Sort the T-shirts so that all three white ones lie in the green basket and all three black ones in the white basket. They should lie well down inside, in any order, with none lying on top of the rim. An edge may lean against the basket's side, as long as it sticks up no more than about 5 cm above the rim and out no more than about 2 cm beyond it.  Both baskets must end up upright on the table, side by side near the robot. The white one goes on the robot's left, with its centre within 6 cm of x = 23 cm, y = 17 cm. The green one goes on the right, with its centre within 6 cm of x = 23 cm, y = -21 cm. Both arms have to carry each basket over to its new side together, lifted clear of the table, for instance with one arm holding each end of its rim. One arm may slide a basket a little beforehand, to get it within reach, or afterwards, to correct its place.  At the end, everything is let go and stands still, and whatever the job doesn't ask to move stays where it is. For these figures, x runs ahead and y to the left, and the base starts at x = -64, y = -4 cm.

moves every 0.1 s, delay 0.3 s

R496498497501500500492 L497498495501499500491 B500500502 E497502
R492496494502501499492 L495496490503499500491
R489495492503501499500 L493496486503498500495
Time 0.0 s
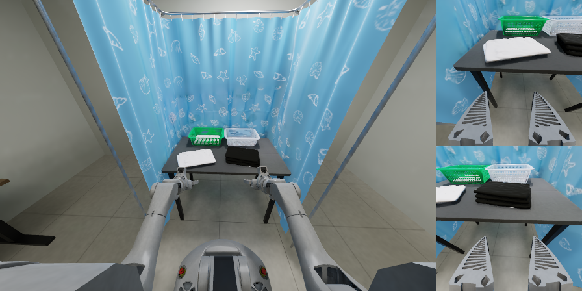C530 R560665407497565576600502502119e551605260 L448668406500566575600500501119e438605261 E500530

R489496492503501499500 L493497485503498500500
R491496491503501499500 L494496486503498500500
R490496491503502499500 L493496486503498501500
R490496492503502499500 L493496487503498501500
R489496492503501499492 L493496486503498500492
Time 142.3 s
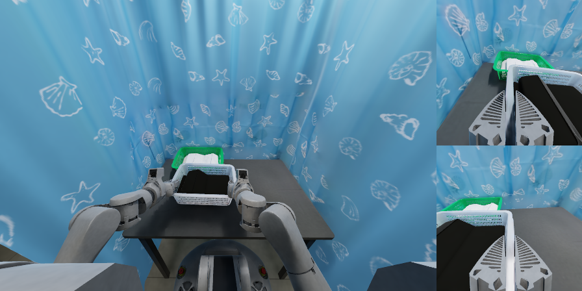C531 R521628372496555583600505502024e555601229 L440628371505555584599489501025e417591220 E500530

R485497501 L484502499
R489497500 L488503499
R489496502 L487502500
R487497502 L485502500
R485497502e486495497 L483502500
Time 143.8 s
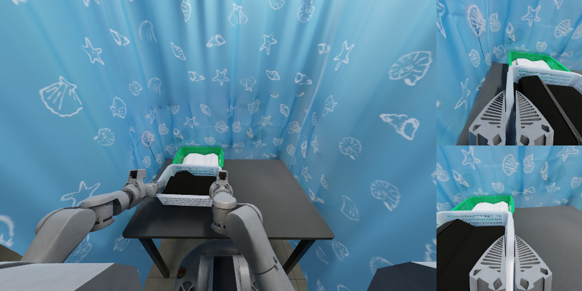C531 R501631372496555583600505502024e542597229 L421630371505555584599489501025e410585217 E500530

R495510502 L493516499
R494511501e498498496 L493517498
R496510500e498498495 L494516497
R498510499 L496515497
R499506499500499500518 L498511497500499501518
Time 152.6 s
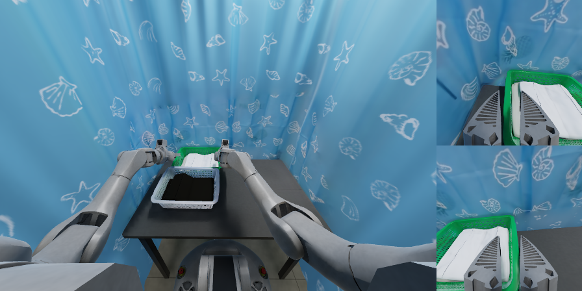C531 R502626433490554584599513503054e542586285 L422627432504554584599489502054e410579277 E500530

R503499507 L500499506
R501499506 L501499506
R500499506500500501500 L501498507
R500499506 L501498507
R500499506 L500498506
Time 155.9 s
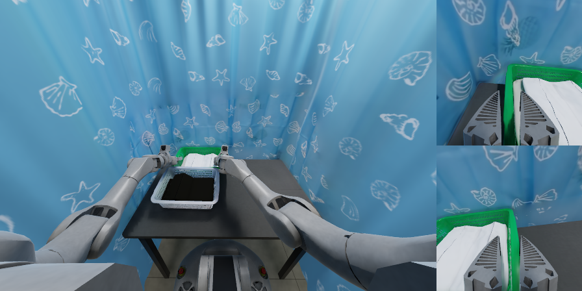C531 R502639438492554584599515500054e542583289 L421640438505554584599490501054e413577283 E500530

R499500501501499500460 L500500500500501500460
R498499500501499500460 L500499500500501500460
R499499500500500500465 L498499501500500500464
R496499499500499500475 L502499501500500499474
R496499499500499500476 L501499501500500500474
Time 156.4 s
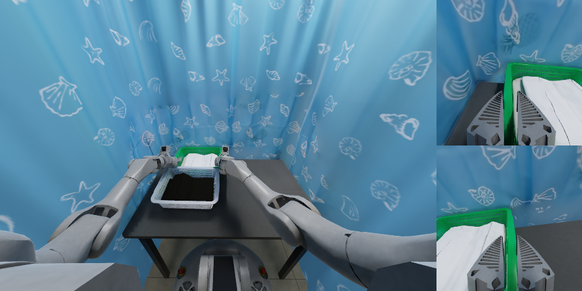C531 R503640439492554584599515500032e542583289 L421641438505554584599490501032e413577283 E500530

R496499499500499500476 L502499501500500500474
R497493499 L501493500
R497487499 L501487500
R497486500 L502486500
R498493500 L503493500
R498498500 L503497500
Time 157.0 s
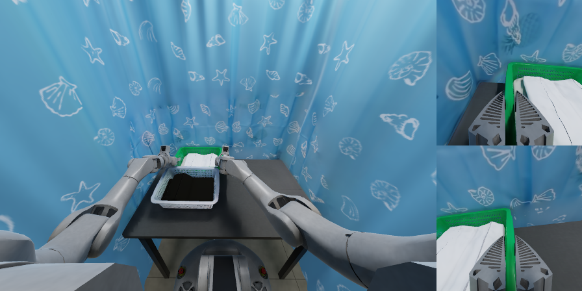C531 R503639439492554584599514500026e543583289 L421640438504554584600490501027e413577283 E500530

R498499499 L503499500
R498499499 L503499500
R498499500 L503499500
R498499500 L503499500
R498499500 L503499500
R498499500 L503499500
R498499500 L503499500
R498499500 L503499500
R498499500 L503499500
R498499500 L503499500
R498499500 L503499500
R499493500 L503493500
R500487500 L504487500
R501483500 L505483501
R502483500 L505483500
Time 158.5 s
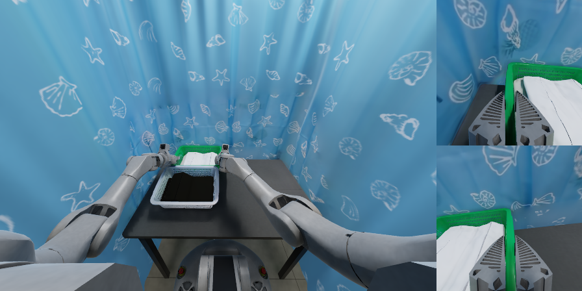C531 R503636438492554584599514500026e543583290 L420637438504554584600491501027e412576283 E500530

R502485500 L504484500
R501485500 L503484500
R502485500 L503484500
R507488500 L508487500
R512491500 L513490500
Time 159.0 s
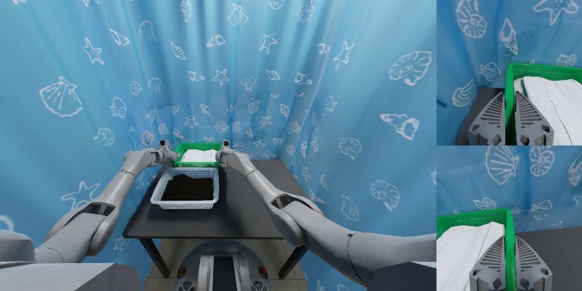C531 R504630439492554584599514501026e544583290 L421630438504554584600491501027e412576283 E500530

R515494499 L516493500
R516495499 L516494499
R516495499 L516494499
R516495500 L516494499
R514496500 L514495499
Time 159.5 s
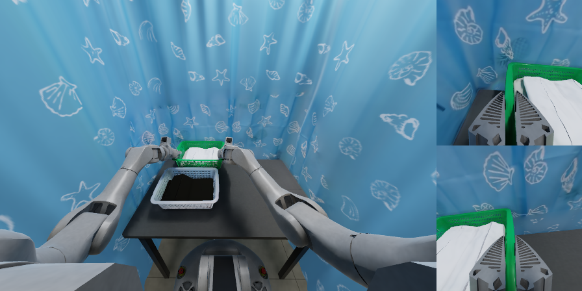C531 R508625439491553584599514501026e547584290 L426626438504554584600490501027e413576283 E500530

R515498499 L515497499
R517500499 L517499499
R518501499 L518500499
R517501499 L517500499
R517501499 L517500499
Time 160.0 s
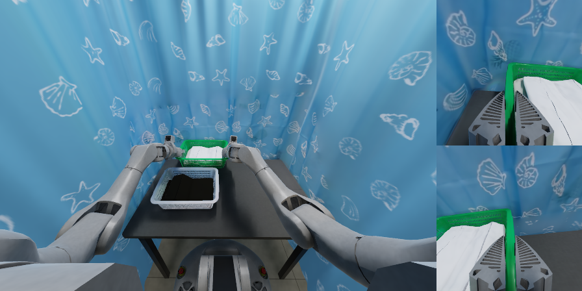C531 R515622439491553584599515501026e551585290 L432623438504554584600490501027e416578284 E500530

R517501499 L517500498
R517501499 L517500498
R512502499 L512500499
R512502499 L512501499
R515501499 L515500498
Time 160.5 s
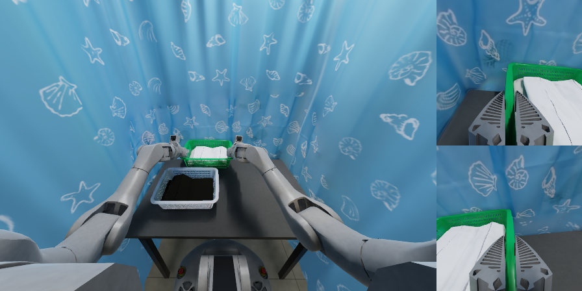C531 R522622439491553584599515501026e555587289 L440623438504554584600490501027e419579285 E500530

R518501499 L518500498
R518501499 L518500499
R518501498 L518501499
R517501499 L517500498
R517500499 L517499499
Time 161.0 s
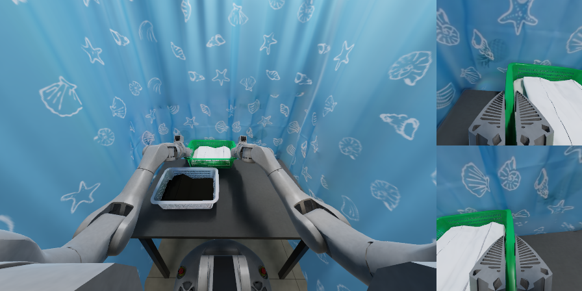C531 R529623439491553584599515501026e559588289 L446623438504554584600490501027e423581286 E500530

R512500499 L512500499
R512501499 L512500499
R514500499 L514499499
R517500499 L517499499
R517500499 L517499499
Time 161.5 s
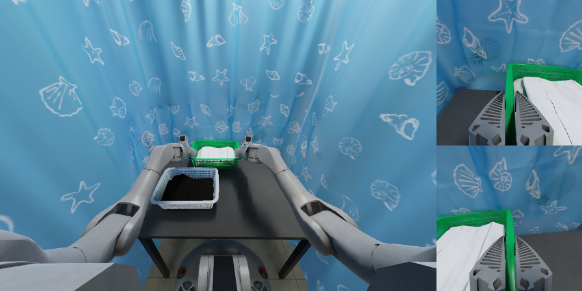C531 R535623438491553584599515501026e563588288 L453623438505554584599490501027e426582287 E500530

R517500499 L517499499
R518499500 L518498499
R518499500 L518498500
R512499500 L512498500
R512499500 L512499500e510503500
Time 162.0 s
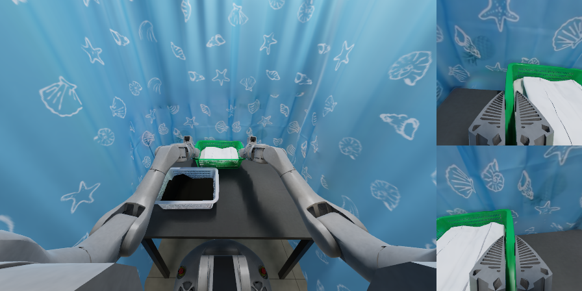C531 R542623438491554584599515501026e567589288 L459624438504554584599490501027e430583287 E500530

R515499499 L515499500e512504500
R517500499 L518500498
R517501499 L517501498
R517501499 L517501498
R518500499 L518500499
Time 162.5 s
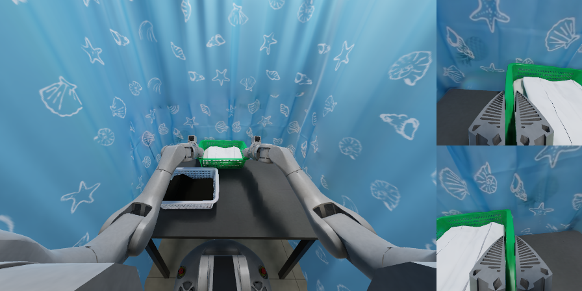C531 R548622438491553584599515501026e570589288 L465623438504554584600490501027e434584288 E500530

R518499499 L518499500
R513499500 L513499500
R512499499 L512499500
R515499499e503501498 L515498499
R517498499e504501498 L517498499
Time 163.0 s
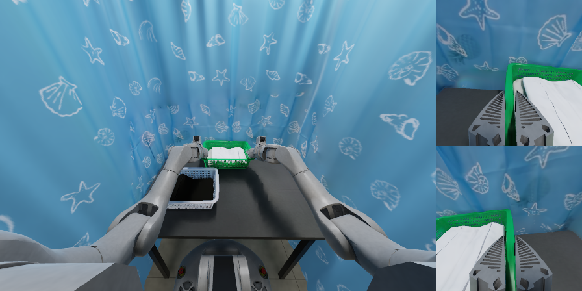C531 R556623438491554584599514501026e575589287 L473624438505554584600490501027e439584289 E500530

R516498499 L517499500
R517498500 L517499500
R517498500 L517498500
R517499499 L517498499
R511500499 L511499499
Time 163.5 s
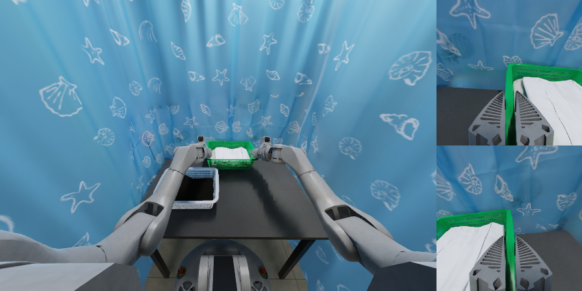C531 R562623438491554584599514501026e577589287 L480624437505554584599490501027e442585290 E500530

R511500498 L511499498
R514500497 L514499497
R517500496 L517499497
R517500496 L517500496
R517500496 L517500496
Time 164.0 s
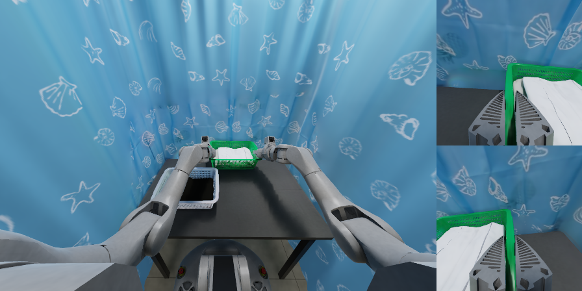C531 R568623438491554584599515501026e580588286 L485623437504554584600490501027e445584290 E500530

R517500496 L517500496
R517499496 L517500496
R511499497 L511500497
R511500495 L511500496
R513500493 L513500493
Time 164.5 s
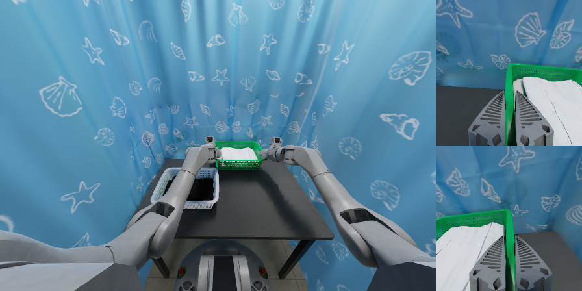C531 R575623436491554584599515501026e584588284 L492623435504554584600490501027e450585290 E500530

R515500492 L515500492
R514500492 L515500492
R515500491 L515500492
R514499491 L514499491
R514500491 L514500491
